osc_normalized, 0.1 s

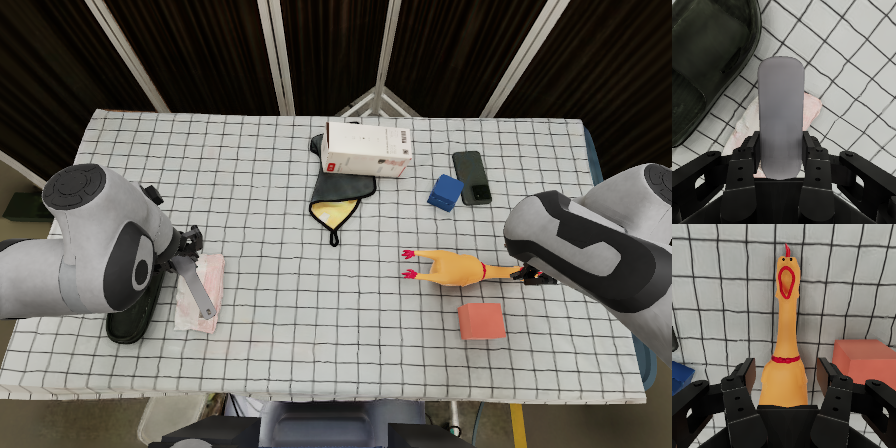R 431 -374 129, 0 10 -100, -100 -5 0, 55. L 398 294 128, 0 0 -100, 59 -81 0, 34. Camera 216 -13 835, 36 0 -93, 4 -100 1

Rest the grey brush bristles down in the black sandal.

[0.000, 0.000, 0.000, 0.000, 0.000, 0.000, -0.30, -0.106, 0.144, 0.012, -0.003, -0.001, -0.167, 0.99]
